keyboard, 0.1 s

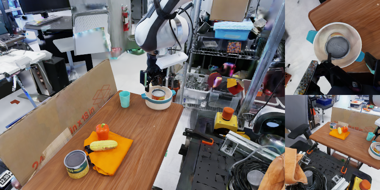R 50 442 712, -3 100 0, -78 -2 -62, 77. Camera 531, 0 56 83, 100 0 0

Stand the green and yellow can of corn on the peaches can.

> a17 r3 s22 e1
